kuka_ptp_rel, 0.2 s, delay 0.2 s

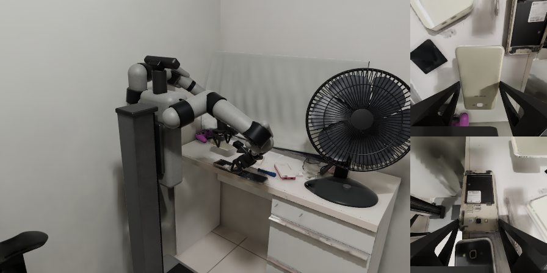R joints -12 76 -37 -119 18 2 -48, 354 -148 24, 2 70 -72, 100 -3 0, 78. L joints -86 10 -103 -69 42 30 -43, 467 34 76, 1 -6 -100, -100 8 -2, 77. Camera -835 -954 715, 71 61 -34, 65 -76 0

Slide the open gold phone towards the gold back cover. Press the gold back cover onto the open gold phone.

R: PTP_REL {A1 -0.33, A2 -0.86, A3 0.05, A4 -0.08, A5 -0.55, A6 0.02, A7 -0.91}
R: GRIP(67.2)
L: PTP_REL {A1 -1.42, A2 1.20, A3 -1.10, A4 -1.12, A5 -2.02, A6 -3.07, A7 -0.79}
L: GRIP(66.8)
